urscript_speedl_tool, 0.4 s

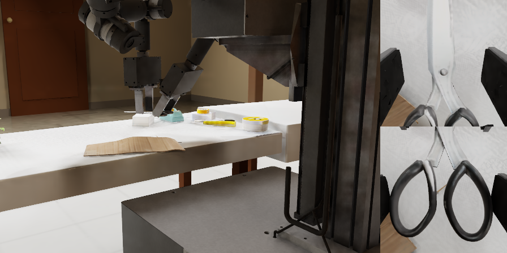R -84 177 1191, -51 84 20, 35 -1 94, 67. L -144 176 1218, 0 100 0, 39 0 92, 51. Camera 265, 0 19 98, 100 0 0

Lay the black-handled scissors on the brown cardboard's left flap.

speedl(in_tool([0.000, 0.000, 0.000, 0.00, 0.00, 0.00]), a=5) # right
rq_move(77) # right
speedl(in_tool([0.001, 0.001, 0.011, -0.01, 0.00, 0.00]), a=5) # left
rq_move(119) # left
